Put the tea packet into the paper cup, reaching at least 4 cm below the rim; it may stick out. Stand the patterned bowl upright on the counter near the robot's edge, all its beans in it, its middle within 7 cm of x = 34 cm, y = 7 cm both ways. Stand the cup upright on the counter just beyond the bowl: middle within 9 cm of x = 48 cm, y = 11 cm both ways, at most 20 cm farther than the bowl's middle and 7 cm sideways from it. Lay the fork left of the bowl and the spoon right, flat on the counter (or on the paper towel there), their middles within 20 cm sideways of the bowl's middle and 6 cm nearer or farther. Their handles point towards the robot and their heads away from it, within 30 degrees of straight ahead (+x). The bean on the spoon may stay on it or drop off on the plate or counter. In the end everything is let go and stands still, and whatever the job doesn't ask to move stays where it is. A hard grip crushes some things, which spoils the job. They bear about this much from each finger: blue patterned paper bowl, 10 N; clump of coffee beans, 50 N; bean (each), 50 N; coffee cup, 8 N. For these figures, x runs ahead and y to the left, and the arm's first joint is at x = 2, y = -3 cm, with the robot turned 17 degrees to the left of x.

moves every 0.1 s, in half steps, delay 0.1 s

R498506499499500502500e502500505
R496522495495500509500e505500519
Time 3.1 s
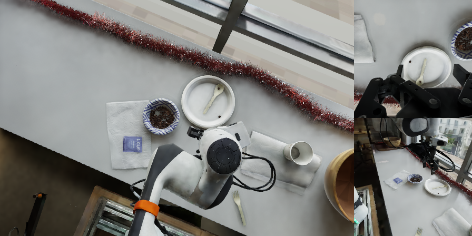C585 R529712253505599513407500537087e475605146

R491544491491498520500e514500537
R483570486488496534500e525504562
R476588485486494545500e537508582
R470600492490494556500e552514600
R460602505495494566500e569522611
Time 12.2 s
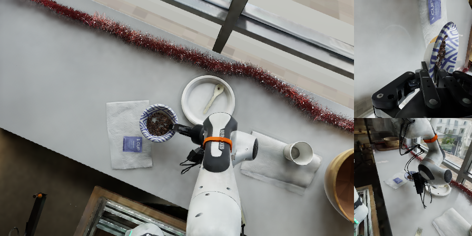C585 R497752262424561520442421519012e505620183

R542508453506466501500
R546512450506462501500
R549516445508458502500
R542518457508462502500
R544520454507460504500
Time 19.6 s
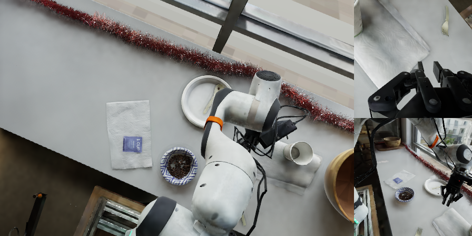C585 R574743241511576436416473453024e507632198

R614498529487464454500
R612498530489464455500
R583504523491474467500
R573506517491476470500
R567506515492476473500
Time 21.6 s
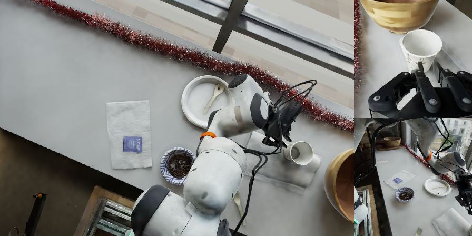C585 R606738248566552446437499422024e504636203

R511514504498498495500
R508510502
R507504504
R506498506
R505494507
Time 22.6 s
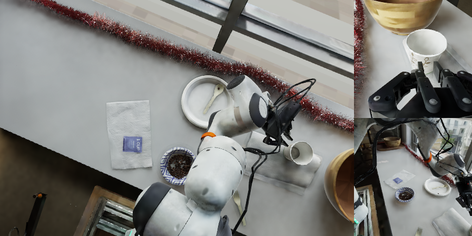C585 R607739249568550447438501421024e504637205

hold
hold
hold
hold
R499498497499500502540
R499498497499500502540
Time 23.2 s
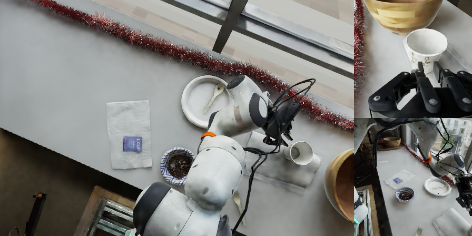C585 R608739249568550447438501421026e505637205

R499498497499500502540
R499498497499500502540
R517514482499500502540
R534528468499500502532
R546538462500500500523
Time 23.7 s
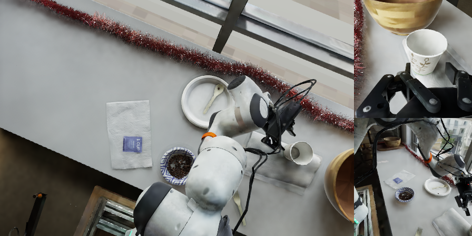C585 R608740247568550446438500422068e505638205

R550542464500498500514
R539534476500496500505
R531528485
R524522493
R524518495
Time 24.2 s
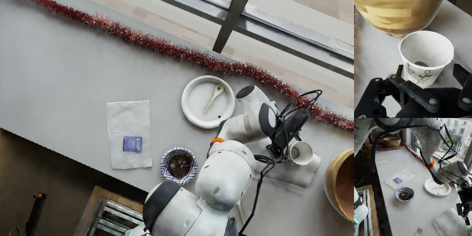C585 R615746240567550444437499423087e509640204

R523516496
R523516496
R522516498
R522516498
R522516498
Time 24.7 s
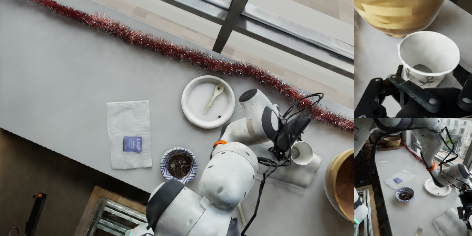C585 R618748238567550445437498423087e510641204

R518514501
R514510503
R510508506
R507506508
R507504508
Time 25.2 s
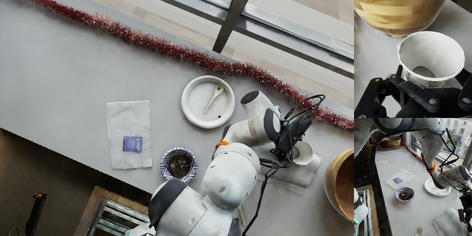C585 R620749237567550445437498422087e511642205

R506504506
R505504503
hold
hold
hold
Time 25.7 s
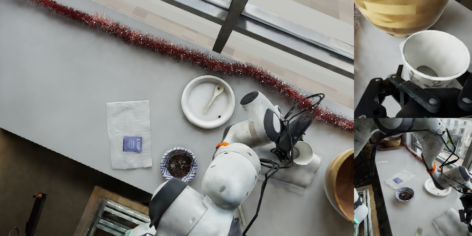C585 R621750238568550446438499421087e512643205

hold
hold
R498498499500500500493
R498498499500500500493
R498450499500500500495
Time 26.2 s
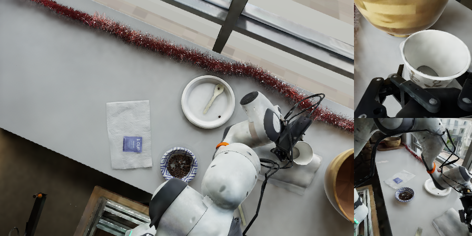C585 R621750238568550446438500421082e512642204

R498402499
R497404498
R490420492
R483452486495502504500
R478478481493502505500
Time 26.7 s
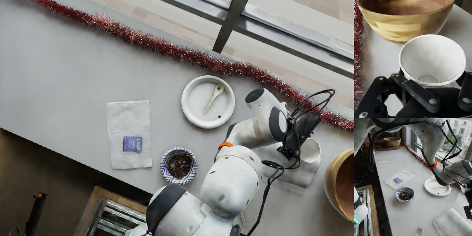C585 R624739240570550448439504421080e510639202

R475490479492502507500
R475492479492502507500
R476490485494502506500
R482490492
R487492495
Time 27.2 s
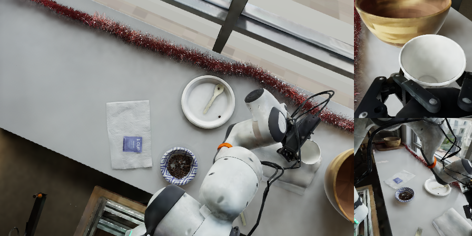C585 R622738238569549447438501421080e510637202

R492496498
hold
hold
R502504501
R503504502
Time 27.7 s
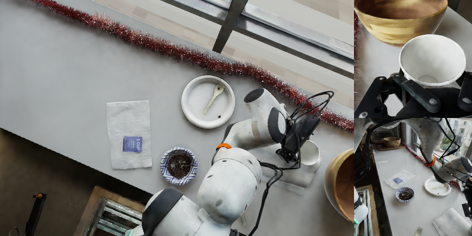C585 R620737237568550446438500422080e508636201

R503502502
R503502502
R503502502
R503502502
R503502502
R503502502
R503502502
R503502502
R503502502
R503502502
R503502502
R503502502
R503502504
R473496508501504498500
R444488510501510498500
R418480512501516498500
R423476510501514498500
R416472511502514497500
R410472505502516497500
